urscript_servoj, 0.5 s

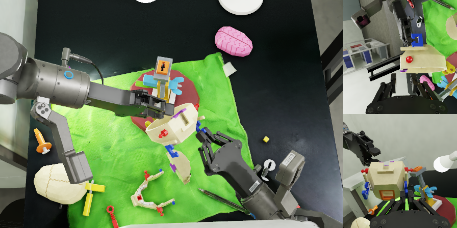R joints 20 55 -94 -108 37 -55 -26, 292 -44 182, 75 64 17, 65 -68 -34, 5. L joints -88 63 104 -114 26 -43 -10, 312 29 259, -7 -85 -53, 10 52 -85, 27. Camera 105 19 891, 30 -1 -95, -3 -100 0
servoj([0.3407, 0.9661, -1.6425, -1.8890, 0.6390, -0.9622, -0.4595]) # right
rq_move(237) # right
servoj([-1.5321, 1.1034, 1.8221, -1.9812, 0.4490, -0.7556, -0.1678]) # left
rq_move(161) # left

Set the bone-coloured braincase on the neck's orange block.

servoj([0.3391, 0.9662, -1.6409, -1.8893, 0.6390, -0.9615, -0.4584]) # right
rq_move(255) # right
servoj([-1.5123, 1.0753, 1.8247, -1.9832, 0.4605, -0.7192, -0.1650]) # left
rq_move(160) # left
